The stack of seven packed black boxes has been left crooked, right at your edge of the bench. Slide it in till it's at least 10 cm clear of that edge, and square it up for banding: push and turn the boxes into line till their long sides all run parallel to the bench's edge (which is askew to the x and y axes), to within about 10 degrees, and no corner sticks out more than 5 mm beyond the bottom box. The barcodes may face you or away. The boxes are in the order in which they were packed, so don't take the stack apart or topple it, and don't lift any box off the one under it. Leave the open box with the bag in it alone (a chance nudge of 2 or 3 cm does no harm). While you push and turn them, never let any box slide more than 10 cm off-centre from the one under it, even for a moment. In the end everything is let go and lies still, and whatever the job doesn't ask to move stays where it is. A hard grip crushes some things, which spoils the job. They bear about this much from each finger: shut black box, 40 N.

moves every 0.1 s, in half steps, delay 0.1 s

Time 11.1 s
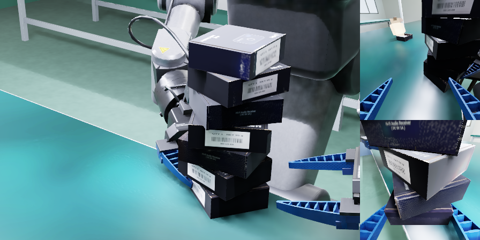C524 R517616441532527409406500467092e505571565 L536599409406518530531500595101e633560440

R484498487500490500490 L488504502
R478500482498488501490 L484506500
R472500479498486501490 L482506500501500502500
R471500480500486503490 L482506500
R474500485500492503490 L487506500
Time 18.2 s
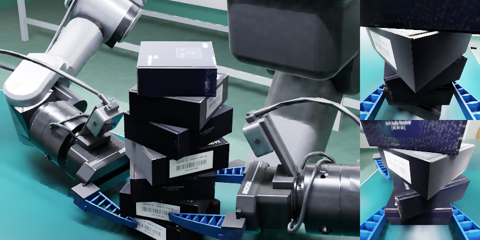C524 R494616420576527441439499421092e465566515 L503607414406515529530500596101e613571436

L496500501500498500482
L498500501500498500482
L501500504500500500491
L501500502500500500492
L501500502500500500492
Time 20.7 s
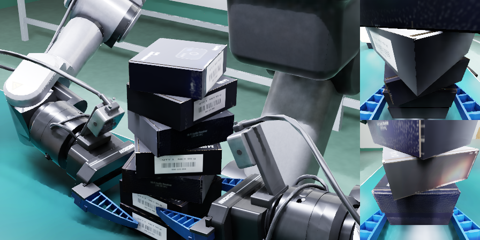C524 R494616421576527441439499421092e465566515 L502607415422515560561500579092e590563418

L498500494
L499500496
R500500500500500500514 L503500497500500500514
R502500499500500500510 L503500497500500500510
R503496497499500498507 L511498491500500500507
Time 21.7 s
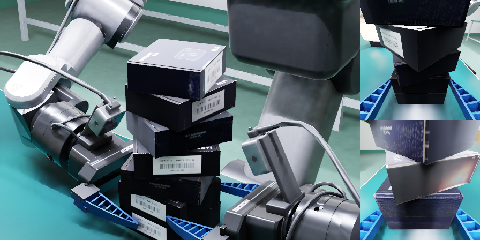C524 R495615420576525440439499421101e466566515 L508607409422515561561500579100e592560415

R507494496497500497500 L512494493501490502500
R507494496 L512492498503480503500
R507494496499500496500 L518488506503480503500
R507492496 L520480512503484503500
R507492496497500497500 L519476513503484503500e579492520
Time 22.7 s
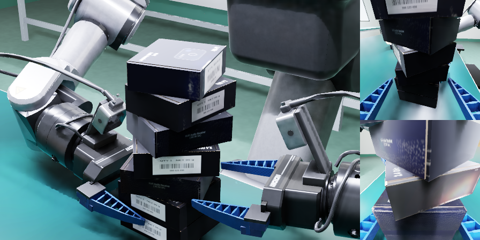C524 R498613418577520440438499421101e467567513 L512598411408510538538500593101e618561425

R505494496497500497500 L504490507501486502500
R506492495 L498492507503478503500
R506494498 L495496509503486503500
R504498499e493494495 L489500512
Re493494495 L485500507
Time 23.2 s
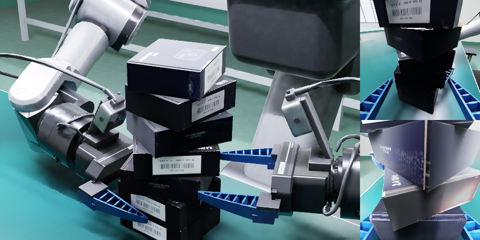C524 R499611417577517439438499421101e468567513 L511597411404508527527500596101e624562431

R500504503 L485500510
L486500509
R498502501 L488500507
L488500507
L489500506
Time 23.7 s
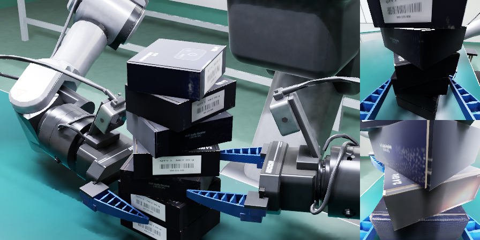C524 R499612417577518439438499421101e467566513 L508597413404508527527500596101e623563430

L492500506
L492500506
L492500506
L492498506
L492500506
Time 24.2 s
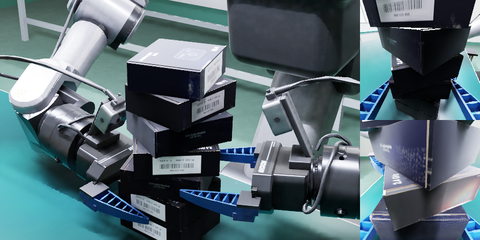C524 R499612417577518439438499421101e467566513 L506597413404508527527500596101e621563430

L492500506
L492500506
L494500505
L492500506
R499500498 L492500506
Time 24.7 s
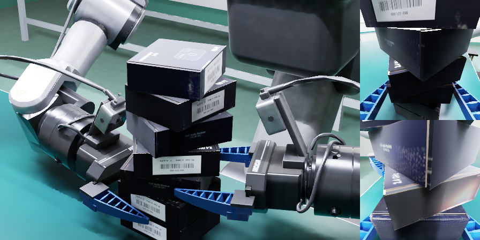C524 R499612417577518439438499421101e467566513 L504597414404508527527500596101e620564430

R499502498 L492500506
L494500505
R503498500499500498483 L498500504500502500483
R503498500499500498483 L500500503500502500483
R502500499499500498491e495494497 L500502503500502500491
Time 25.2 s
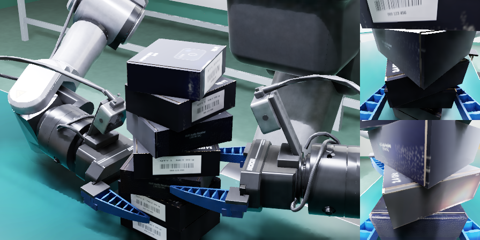C524 R498612417577518439438499421093e467566513 L503597414404508527527500596093e620564430

R502500499500500500492e495494497 L501502504500502500492
R501502502501498502492 L501500504500500500492
L501500504
L501500504
hold
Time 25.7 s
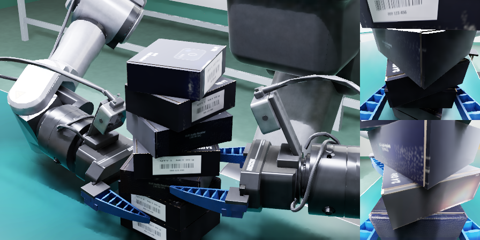C524 R499612417578517439439499421092e466566512 L503597414404508527527500596093e619564429

hold
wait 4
L499500498500512500490
L499500496500522500490
R500500500 L495500491500520500490
L493500488500522500490
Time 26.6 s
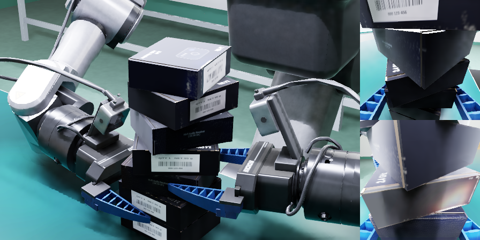C524 R499612417578517439439499421092e466566512 L503597415408508539539500592092e612563424

L493500488500530500490
L490498488499532498490
L486498486499530498490
L487500490497516500490
L491500495
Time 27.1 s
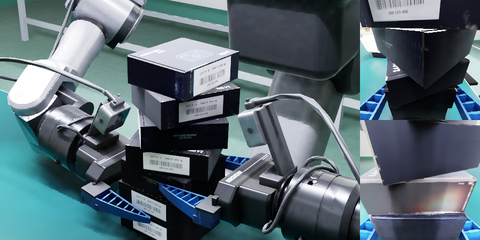C524 R499612417578517439439499421092e466566512 L503597414421508561561500579092e596560415

L496500495
L495500497
L495500497
L496500495
L496500495
L496500495
R500500500500500500514 L497500497500500500514
R500500500500500500510 L500500497500500500510
R499496498499500498506 L511498491500500500507
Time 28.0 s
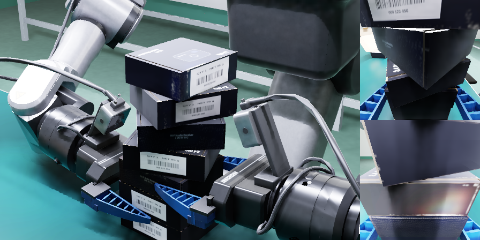C524 R499612417578517440439499421100e466566512 L502597413421508561561500579100e594559414

R497492500 L521498485
R499490498 L526498478
R497492500500502497500 L523498478
R496494501 L523498478
R496496501 L517496483e501484486
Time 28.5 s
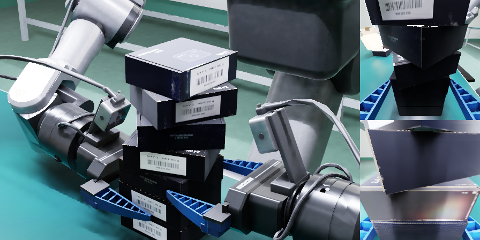C524 R499610417578516440439499421100e466566513 L508597410422508561562500579100e598558413

R497492500497502497500 L515492490500488500500e556488498
R496490501 L517492496500476497500
R497484500496500495500 L526480507503474500500
R497480500495500494500 L529468513501476502500
R496476498495502494500 L526464515501476502500
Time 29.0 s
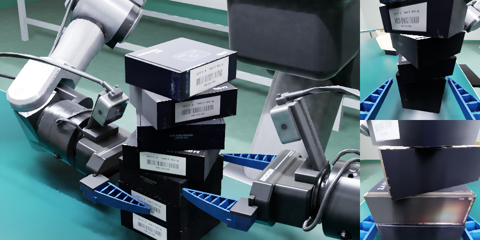C524 R499607417579512440439499421100e466566514 L511592409411508545546501589101e614555417

R499474498496502493500 L524466517502476499500
R497478500498502494500 L513478513502478499500
R496482501496500495500 L505488509503480500500
R494490499 L496496508503490500500
R496498498 L491500508
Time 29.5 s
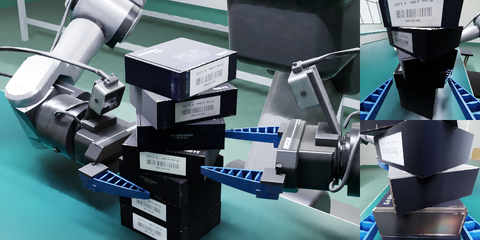C524 R499602417579507439439499421100e466566514 L513588411405508529529500596101e628553424

L485500504
L484498506
L487498506
L489498506
L489500506
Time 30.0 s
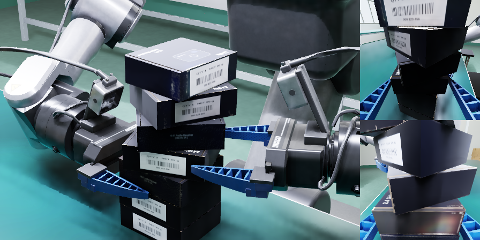C524 R499602417579507439439499421100e466566514 L509588412405508529529500596101e627554424

R497500500e491494505 L490500503
R498502501e490494503 L491498505
R497506503 L491500502
L493500504
L494500502
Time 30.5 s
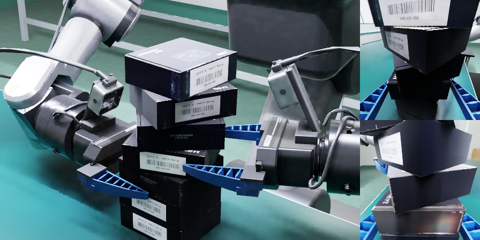C524 R499602417579507439439499421100e465565514 L507588413405508529529500596101e626555424

L494500502
L494500502
L494498502
L493500504
R500502500 L493500504
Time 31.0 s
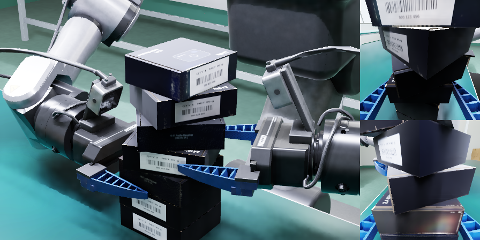C524 R499602417579506439439499421100e465565514 L505588413405508529529500596101e625555423

L493500504
L494498502
L496500501
R502500499500502500483 L498498501500500500483
R502500499500502500483 L498500501500500500483
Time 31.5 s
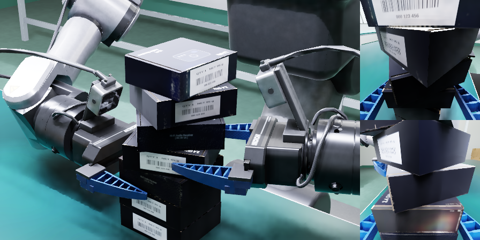C524 R499602417579507439438499421093e465565514 L504588414405508529529500596093e624556423

R501502502500500500491 L501500502500500500491
R500502503502500499492 L503500503500500500492
R500502500502500499492 L501500502500500500492
R500502500 L501500502500500500492
hold
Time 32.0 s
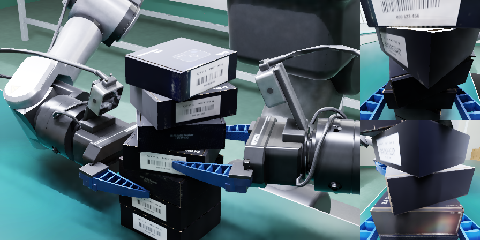C524 R499602417579506439439499421092e465565514 L504588414404508528529500596092e623556422

L497500500500512500490
L496500498500522500490
R500500500 L492500494500520500490
L491500492500520500490
L491500492499522498490
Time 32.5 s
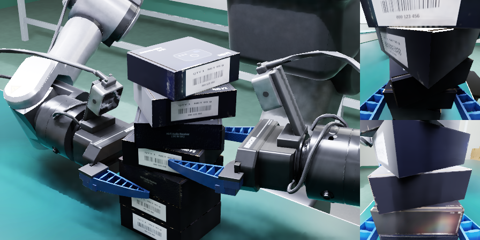C524 R499602417579506438438500421092e465565514 L504588415411508544545499590092e616555417

L488500492497518500490
L489500493498518501490
L489500493500522500490
L490500490499518498490
L490498490497508500490
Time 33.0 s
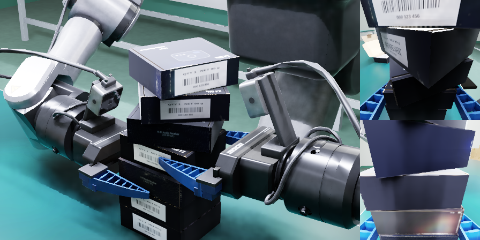C524 R499602417578506438438499421092e465565514 L502588414421508561561499579092e604554412

L493500495
L495500497
L495500497
L495500497
L495500497
L497500497
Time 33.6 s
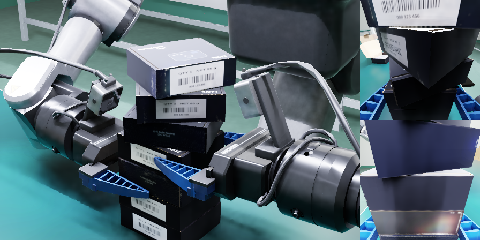C524 R499602417579506438438499421092e465565514 L502588414422508562562500578092e600554410

hold
hold
R500500500500500500514 L500500497500500500514
R500500500500500500509 L500500497500500500510
R500496500500500500506 L512500493500500500507
R497492497 L522498489
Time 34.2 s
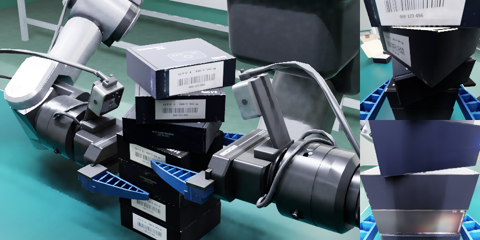C524 R499602417579507439439500421100e465565514 L502588413422508562562501579100e600554410

R497492497 L527500483
R499490498 L527502483
R499492498 L526502484
R497494500 L520498486
R499492498 L516492492500488500500
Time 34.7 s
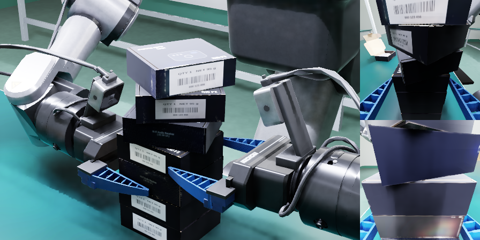C524 R499601417579507439439500421100e464565516 L508588409421509561562500579100e604552410

R499490498 L515488496501476502500
R499488498 L524486507503480500500e579482518
R499486498 L524482514502484499500e568476514
R499484498 L521482516502486499500
R497490500 L517488514503492500500
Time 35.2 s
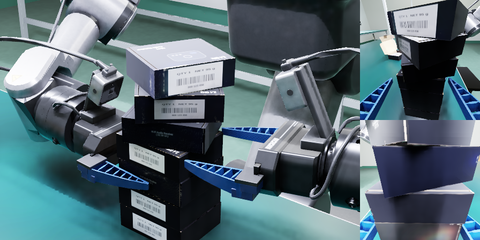C524 R499598417579507439439500421100e463564517 L511584409411508545545501589101e619549414

R497486500 L517480514502488499500
R499478498 L518470516500480500500
R499478498 L514478520503480500500
R499482498 L504490517503480500500
R499490498 L494496515500488500500
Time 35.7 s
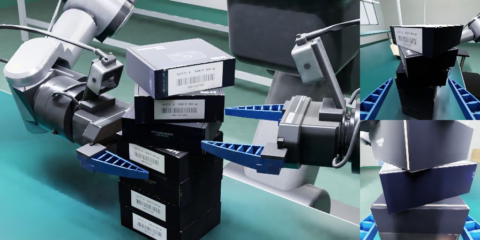C524 R499594417579507439439500421100e461564519 L513579411405508529529501596101e630546420

R499496498 L490500513
L486500509
L485500510
L488500510
L489500509
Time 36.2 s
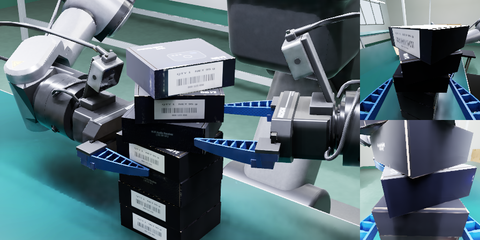C524 R499593417579507439439500421100e461564519 L510579412404508527527501596101e631546421

L489498509
L489498509
R497500500 L492500509
L494500508
L494500508
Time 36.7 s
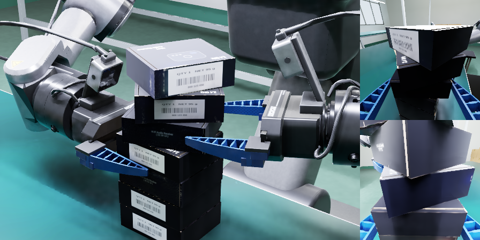C524 R499593417579507439439500421100e461564519 L508579413404508527527501596101e630547420

L494500508
L494500508
L494500508
L492500506
L492500506
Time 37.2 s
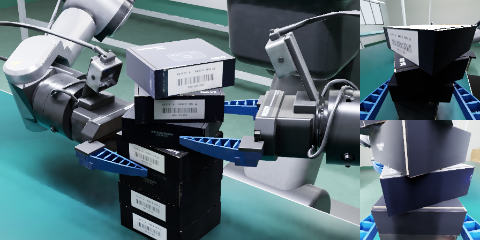C524 R499593417579507439439499421100e461564519 L506579414404508527528501596101e629548420

R500500500 L494500508
L495502507
L494500508
L495500507
R502502499500500500483 L498500507503502500483
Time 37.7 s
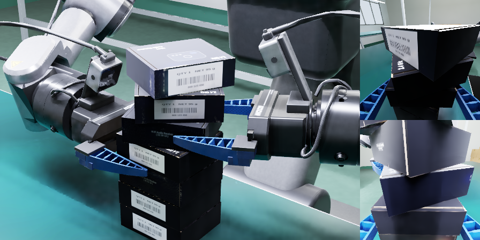C524 R499593417579507439439499421100e461564519 L504579414404508527527501596101e628549420

R502502499500500500483 L499500506503502500483
R502500499500500500491 L501500504501502502491
R502500499500500500491 L501500504500502500491
R503500500500500500491 L501500504500502500491
hold
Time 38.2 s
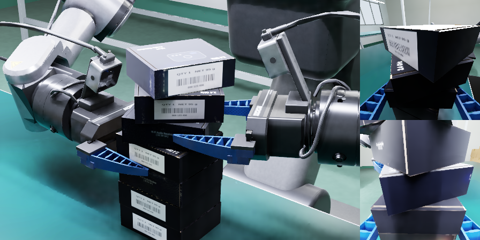C524 R499594417579507439438499421093e461564519 L504579414404508528528500596093e627549419

hold
hold
hold
L497500500500508500490
L497500497500516500490
R500500500 L495500494500516500490
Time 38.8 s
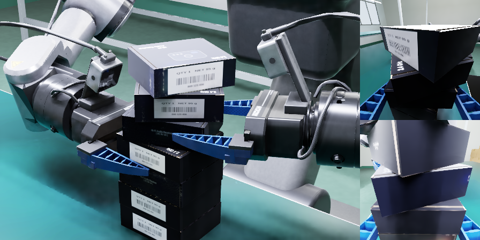C524 R499594417578507438438499421093e461564519 L504579415406508534534500594093e625549417

L495500491500514500490
L492500491500516500490
L492500491500518500490
L492500491499518498490
L494500492499512498490
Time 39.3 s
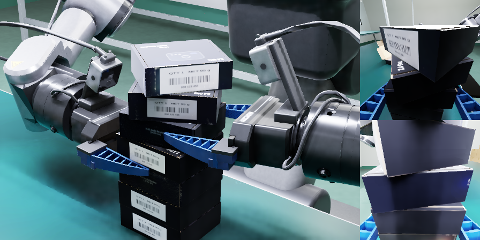C524 R499594417578507438438499421093e461564519 L503579414414508550550500587092e615548412

L492500494500512500490
L493500495500518500490
L492500494498520501490
L492500494498512501490
L495500494
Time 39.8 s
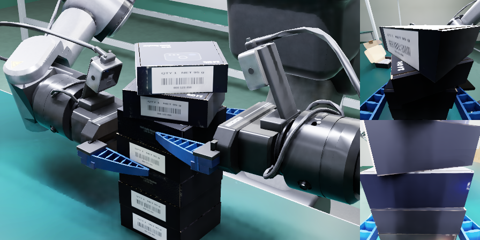C524 R499594417579507439438499421093e461564519 L502579414422508562562500579092e606548408

L498500494
L498500494
L498500494
L498500494
L498500494
L498500494
L499500496
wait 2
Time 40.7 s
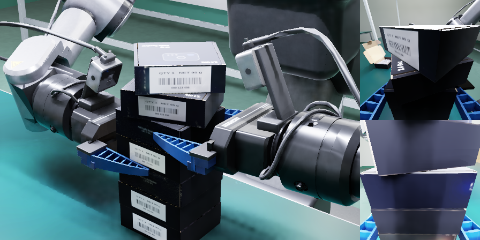C524 R499594417579507439438499421093e461564519 L502579413421508561562500579092e604548407

hold
hold
R500500500500500500514 L502500499500500500514
R500500500500500500509 L502500499500500500510
R499498498500500500506 L512500493502500499507
R497494500 L521500488
